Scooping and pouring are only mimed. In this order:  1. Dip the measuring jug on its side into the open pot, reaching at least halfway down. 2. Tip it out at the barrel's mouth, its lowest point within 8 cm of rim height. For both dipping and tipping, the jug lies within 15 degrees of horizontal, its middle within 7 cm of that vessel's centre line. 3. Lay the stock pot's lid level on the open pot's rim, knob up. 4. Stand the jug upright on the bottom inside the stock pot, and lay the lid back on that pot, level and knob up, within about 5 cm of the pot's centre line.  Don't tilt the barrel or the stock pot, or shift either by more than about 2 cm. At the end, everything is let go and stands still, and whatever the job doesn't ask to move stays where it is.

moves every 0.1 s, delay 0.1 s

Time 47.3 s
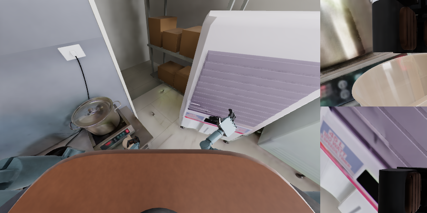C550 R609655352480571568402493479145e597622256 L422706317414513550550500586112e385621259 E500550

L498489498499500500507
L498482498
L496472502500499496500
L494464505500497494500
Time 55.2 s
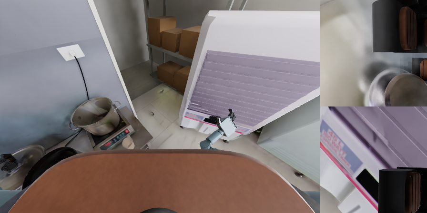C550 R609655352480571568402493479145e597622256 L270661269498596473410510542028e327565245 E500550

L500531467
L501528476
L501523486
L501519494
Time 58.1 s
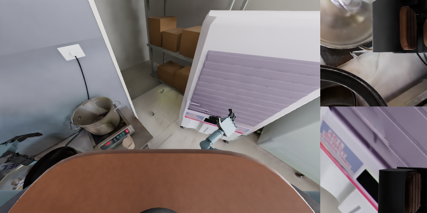C550 R609655352480571568402493479145e597622256 L324631286505599490438511578141e328537239 E500550

L560498522508512493500
L561500521507512494500
L560501521506512495500
L560506517505513498500
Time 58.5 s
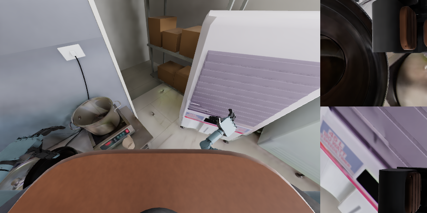C550 R609655352480571568402493479145e597622256 L350631295512599499455507589141e326547242 E500550

L559511514504514502500
L559519510502515504500
L558525507502515507500
L559527506501515509500
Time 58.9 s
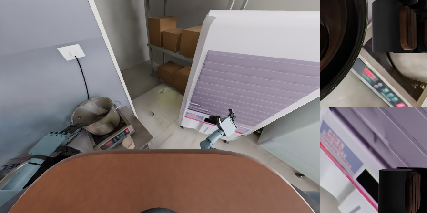C550 R609655352480571568402493479145e597622256 L376639300503600501476499597141e327562247 E500550

L559528505501515510500
L559528505501515509500
L559529505500515510500
L559528505501514510500
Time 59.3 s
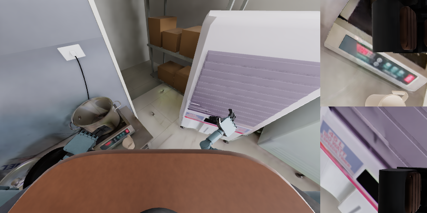C550 R609655352480571568402493479145e597622256 L401653301485599503501497600141e333581253 E500550

L558527505501514510500
L550523504500513508500e525529521
L542518504500511506500e523522519
L529512504501507504500
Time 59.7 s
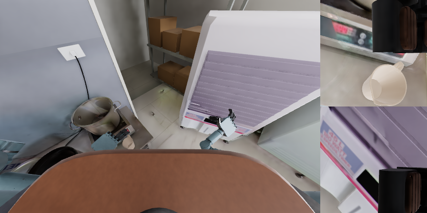C550 R609655352480571568402493479145e597622256 L423664302472596508521498598141e342594260 E500550

L519508502500504502500
L509504500
L502500500
hold
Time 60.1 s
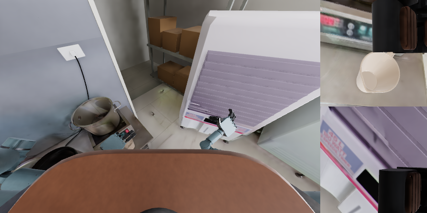C550 R609655352480571568402493479145e597622256 L427666303471595509525498597141e346597262 E500550

hold
L499504503501501503500
L497509506501503506500
L493517511500506510500
L490524516500508514500
